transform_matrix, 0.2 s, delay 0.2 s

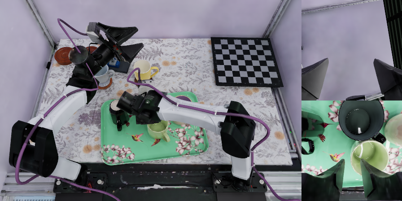R 227 42 130, 57 2 -82, 5 -100 1, 33. L 376 71 406, 65 -72 25, -23 13 96, 88. Camera -182 7 948, 51 2 -86, 0 -100 -3
right matrix: 0.823 0.052 0.565 0.227 0.049 -0.999 0.020 0.042 0.566 0.012 -0.825 0.130; gripper: 0.033
left matrix: 0.722 -0.230 0.653 0.376 0.687 0.127 -0.715 0.071 0.082 0.965 0.250 0.406; gripper: 0.088

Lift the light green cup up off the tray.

right gripper: 0.034
left matrix: 0.732 -0.248 0.634 0.373 0.674 0.130 -0.727 0.071 0.097 0.960 0.262 0.407; gripper: 0.089
